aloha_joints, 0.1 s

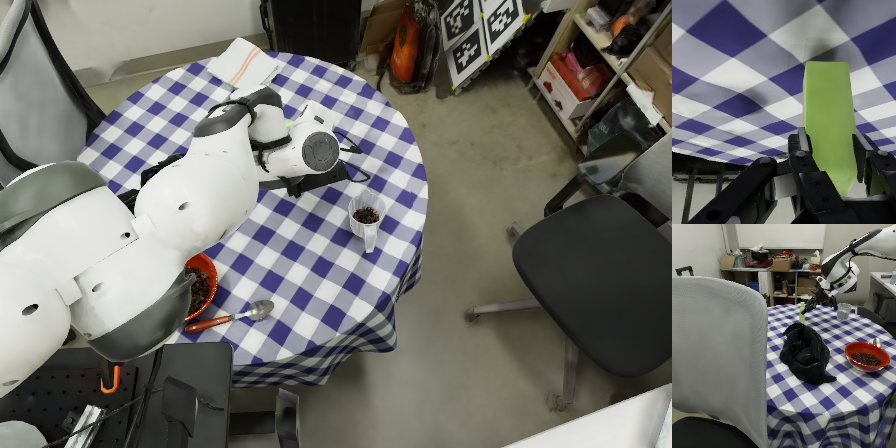R joints -62 80 35 -69 20 157 -94, 683 -426 78, 66 22 -72, -31 95 1, 30. Camera 11 -503 921, 46 -2 -89, -5 -100 0
[-1.082, 1.392, 0.618, -1.207, 0.349, 2.741, -1.632, 0.34]

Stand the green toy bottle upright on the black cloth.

[-1.076, 1.444, 0.635, -1.162, 0.356, 2.765, -1.650, 0.00]
